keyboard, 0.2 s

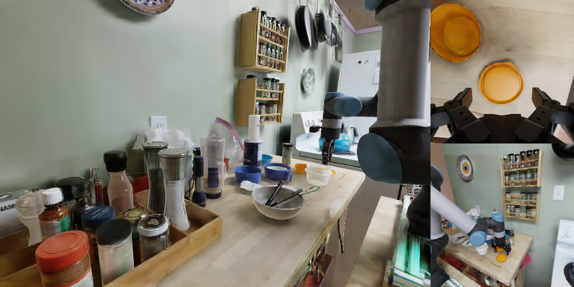R 507 253 905, 0 100 0, 61 0 80, 85. Camera 304, 0 19 98, 100 -1 0

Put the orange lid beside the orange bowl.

> f6
